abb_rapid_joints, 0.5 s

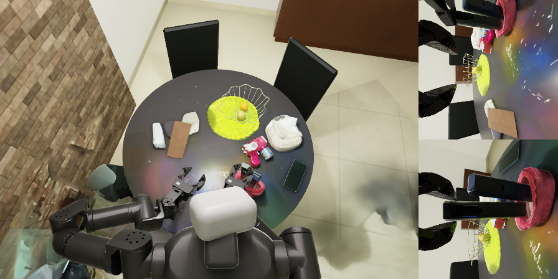R joints 1 -17 44 -130 144 -29 92, 401 -144 225, 79 -46 -42, 47 88 -7, 43. L joints -45 72 -86 -142 -114 -8 -45, 382 79 229, 75 -44 -50, 51 86 1, 61. Camera -19 25 1364, 45 0 -89, -1 -100 0
T_ROB_R: MoveAbsJ [1.1,-17.0,44.1,-130.4,143.6,-29.5,92.1], vmax, fine, tool0;
T_ROB_R: g_MoveTo 43.3;
T_ROB_L: MoveAbsJ [-45.3,71.6,-85.8,-142.2,-113.6,-8.0,-45.4], vmax, fine, tool0;
T_ROB_L: g_MoveTo 60.7;

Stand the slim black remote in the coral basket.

T_ROB_R: MoveAbsJ [0.9,-18.3,45.4,-128.4,143.7,-26.7,91.9], vmax, fine, tool0;
T_ROB_R: g_MoveTo 0.0;
T_ROB_L: g_MoveTo 61.8;
